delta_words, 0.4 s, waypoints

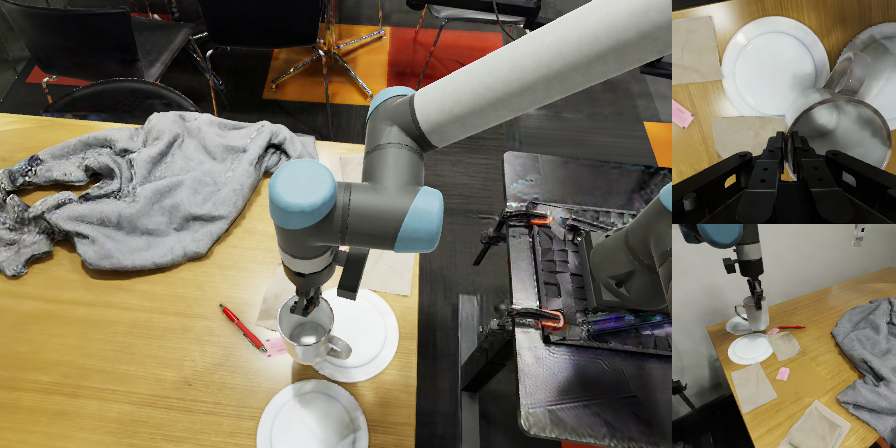R -36 706 303, 1 100 0, -27 0 -96, 7. Camera 878, 0 85 53, 100 0 0

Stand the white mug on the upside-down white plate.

R left 14 down 18 near 134 ccw 29 close 7
